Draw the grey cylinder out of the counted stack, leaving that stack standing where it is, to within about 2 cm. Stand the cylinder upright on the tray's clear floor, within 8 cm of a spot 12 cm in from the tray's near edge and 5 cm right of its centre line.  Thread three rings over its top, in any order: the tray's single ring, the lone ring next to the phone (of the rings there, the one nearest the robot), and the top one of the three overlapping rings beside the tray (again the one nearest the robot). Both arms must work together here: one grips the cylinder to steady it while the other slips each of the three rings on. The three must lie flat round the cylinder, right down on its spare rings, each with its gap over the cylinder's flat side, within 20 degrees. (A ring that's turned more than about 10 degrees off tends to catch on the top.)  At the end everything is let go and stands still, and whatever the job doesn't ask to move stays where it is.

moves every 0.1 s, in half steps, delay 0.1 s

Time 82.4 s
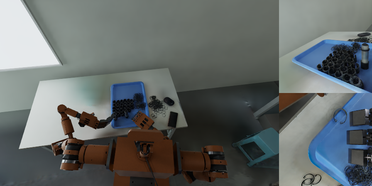C555 R499828380516599498494499400056e589802278 L403802400504535593593465509121e366788328

R496500515508492502500
R496500513508492500500
R496500513508494500500
R497502512506494502500
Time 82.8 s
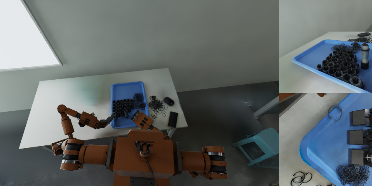C555 R498828383515599505500505400056e597803286 L403802400504535593593465509121e366788328

R498500508506496502500
R498500508506496500495
R498500508504496501495
R498500508504496501500
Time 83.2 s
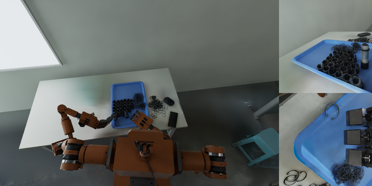C555 R497828385514599509503509400050e602804292 L403802400504535593593465509121e366788328

R498500508
R498500506504498501500
R498500506504496499500
R498500506
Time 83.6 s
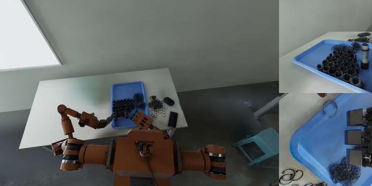C555 R496828386513598512505511401051e606803296 L403802400504535593593465509121e366788328

R498500506502498501500
R498500506504498501500
R498500506
R499500504502498501500
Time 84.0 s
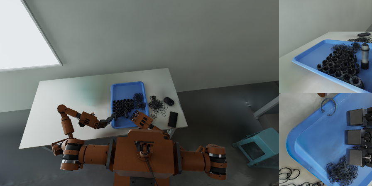C555 R496828387513598514507513401051e608803300 L403802400504535593593465509121e366788328

R499500504504496501500
R498500506
R498500506502498501500
R498500506502498501500
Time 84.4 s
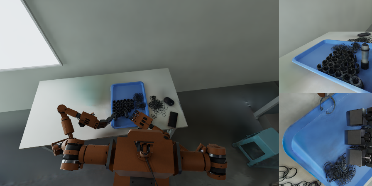C555 R496828388512598517509516402051e611802304 L403802400504535593593465509121e366788328

R499500504
hold
hold
hold
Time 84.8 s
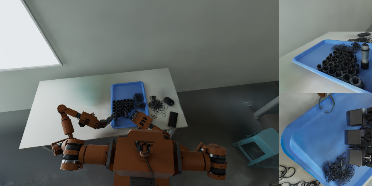C555 R495828388512598517510516402051e612802306 L403802400504535593593465509121e366788328

hold
R502502501502498501500
R502506501
R503508503
R502508501
R502508501502500501500
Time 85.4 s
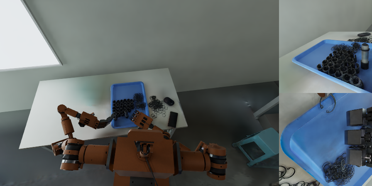C555 R496829388512598518510517402051e614801308 L403802400504535593593465509121e366788328

R502506501
R502504501
R500504500
R501506498
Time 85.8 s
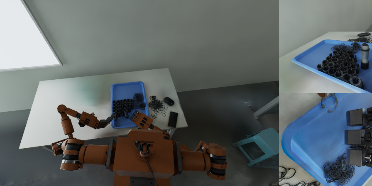C555 R496831389511598519510518402051e615801308 L403802400504535593593465509121e366788328

R502506499
R502506501
R502504501502500501500
R500504500
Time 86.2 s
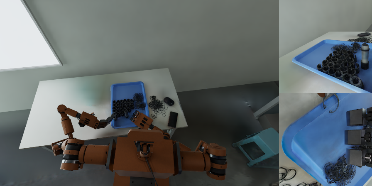C555 R496832389511597519510518402051e615800309 L403802400504535593593465509121e366788328

R500506500
R502506501
R502506501
R502506501501500502500
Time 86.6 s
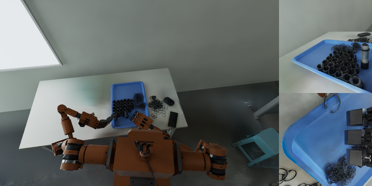C555 R496833389511597520510519402051e616800310 L403802400504535593593465509121e366788328

hold
hold
hold
hold
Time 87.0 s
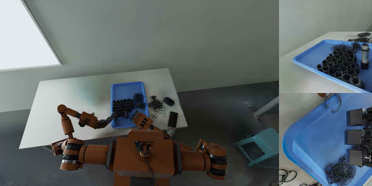C555 R496833389510597520510519402051e617800311 L403802400504535593593465509121e366788328

hold
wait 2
R500502500
R500506500
R500506500
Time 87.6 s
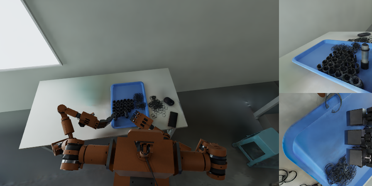C555 R496833389510597520510519402051e617800311 L403802400504535593593465509121e366788328

R500506500
R499504502
R499504502
R500504500
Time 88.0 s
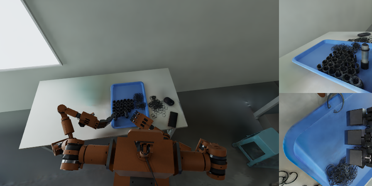C555 R497835389510597520510519402051e617799312 L403802400504535593593465509121e366788328

R500504500
R498504499
R500504500e493504494
R500504500
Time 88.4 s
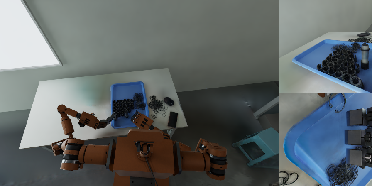C555 R497836389510597520510519402051e618799312 L403802400504535593593465509121e366788328

R501504502
R500506500
R498506499
R498504501
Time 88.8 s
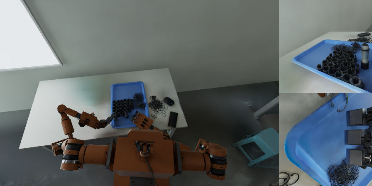C555 R497837389511597520510519402051e617799312 L403802400504535593593465509121e366788328

hold
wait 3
R498500499
R496500499
hold
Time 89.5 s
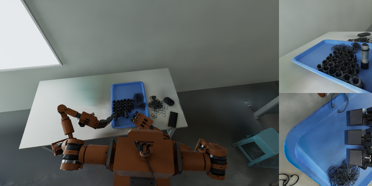C555 R497837389511597520510519402051e617799312 L403802400504535593593465509121e366788328

R498500499500500500491
R500500500500500500491
hold
hold
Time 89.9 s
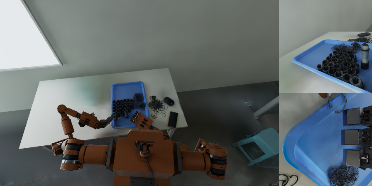C555 R496837389510597520510519402041e617799312 L403802400504535593593465509121e366788328

hold
hold
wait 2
R500500500500500500495
R500500500500500500495
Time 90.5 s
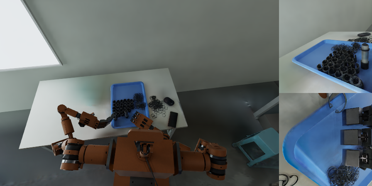C555 R496837389510597520510519402038e617799312 L403802400504535593593465509121e366788328

hold
hold
hold
hold
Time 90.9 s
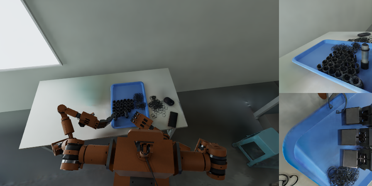C555 R496837389510597520510519402036e617799312 L403802400504535593593465509121e366788328

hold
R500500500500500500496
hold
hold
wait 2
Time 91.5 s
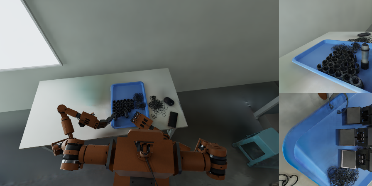C555 R496837389510597520510519402031e616800312 L403802400504535593593465509121e366788328

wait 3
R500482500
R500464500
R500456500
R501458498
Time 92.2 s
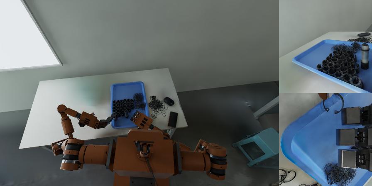C555 R496832389510597520510519402031e616800310 L403802400504535593593465509121e366788328

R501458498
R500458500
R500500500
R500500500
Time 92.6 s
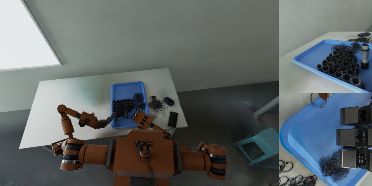C555 R496824389510597520509519402031e614801307 L403802400504535593593465509121e366788328

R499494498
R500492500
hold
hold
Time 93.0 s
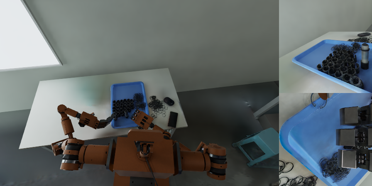C555 R496825389510598520510519402031e614801307 L403802400504535593593465509121e366788328

hold
R502506499500498500524
R503512497498498499524
R504514495499498498507
R504512495
R503512497498498499500
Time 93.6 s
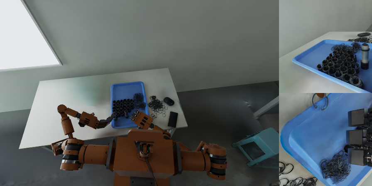C555 R496826388511597520511519402054e615801307 L403802400504535593593465509121e366788328

R501510496
R503508497
R501508496498498499500
R502508499
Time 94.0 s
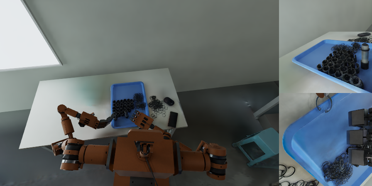C555 R497828387511598519512517402055e616800308 L403802400504535593593465509121e366788328

R502506501
R500506500
R500506500
R500504500
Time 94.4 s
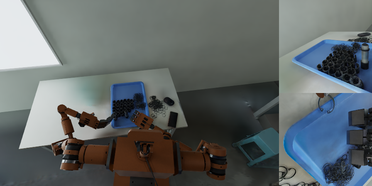C555 R497830387511598518513517402055e617800310 L403802400504535593593465509121e366788328

R500504500
R500504500
R500506500
R501506498
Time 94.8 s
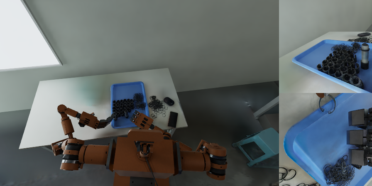C555 R497831387511598518513517402055e618800310 L403802400504535593593465509121e366788328

R501504498
R500504500
R500504500
R500504500
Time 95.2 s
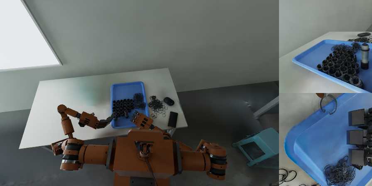C555 R497832387511598518513517402055e618800310 L403802400504535593593465509121e366788328

R500504500
hold
hold
hold
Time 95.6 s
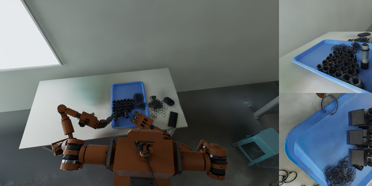C555 R497832387511598518513517402055e618800311 L403802400504535593593465509121e366788328

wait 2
R502506501
R501508502
R499508502
R500506500
R500506500
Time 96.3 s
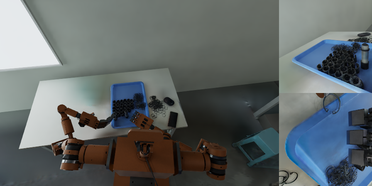C555 R497834387511598518513517402055e618799312 L403802400504535593593465509121e366788328

R500506500
R500506500
R500506500
R500504500
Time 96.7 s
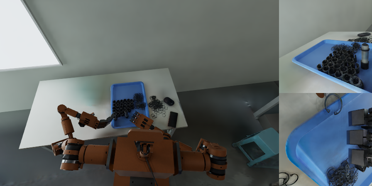C555 R497835387511598518513517402055e619799312 L403802400504535593593465509121e366788328

R500504500
hold
R500504500501500498496
R500504500
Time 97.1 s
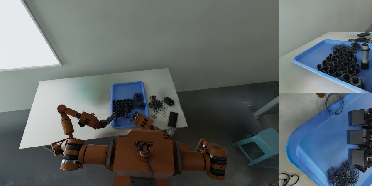C555 R497836387511598518513517402052e619799313 L403802400504535593593465509121e366788328

R500504500
R500504500
R500506500
R500506500
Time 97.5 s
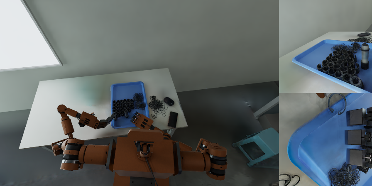C555 R498837387512598518513516402051e619799313 L403802400504535593593465509121e366788328

hold
hold
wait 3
R499502502
R497500503
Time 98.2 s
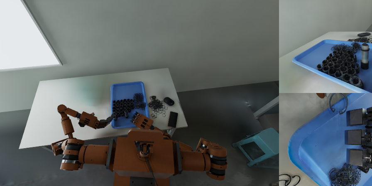C555 R498838387512598518513517402051e619799313 L403802400504535593593465509121e366788328

R497500503
hold
R499500504
R498500506
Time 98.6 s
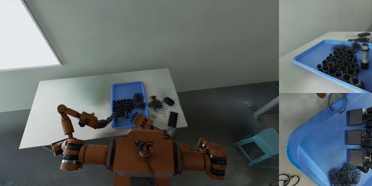C555 R497838388512598518513517402051e619799314 L403802400504535593593465509121e366788328

R496500505
hold
R499500502
R499500504
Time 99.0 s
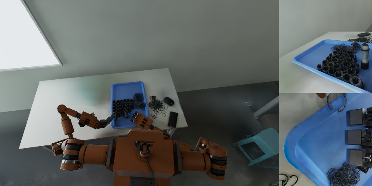C555 R497838389512598518513517402051e618798314 L403802400504535593593465509121e366788328

R499500504
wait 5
R498498501
R498494501
R497494503
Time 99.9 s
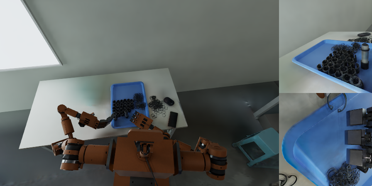C555 R496838389512598518513517402051e618798315 L403802400504535593593465509121e366788328

R498496506
R499498502
hold
hold
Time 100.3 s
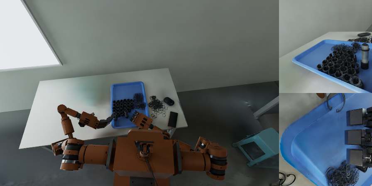C555 R496837390512598518513517402051e617798315 L403802400504535593593465509121e366788328

hold
R500500500500500500495
R498500499500500500495
R499502498500500500496
R499500498500500500493
hold
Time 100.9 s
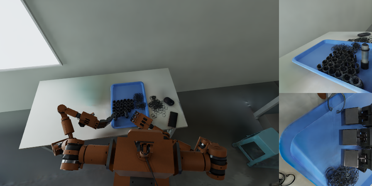C555 R496837390512598518513517402039e617798315 L403802400504535593593465509121e366788328

R500500500500500500495
R501502498500500500493
hold
hold
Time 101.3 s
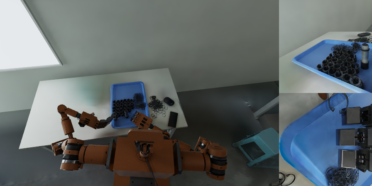C555 R496837390512598518513517402031e617798315 L403802400504535593593465509121e366788328

hold
hold
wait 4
R499500502500500500508
R500500500500500500508
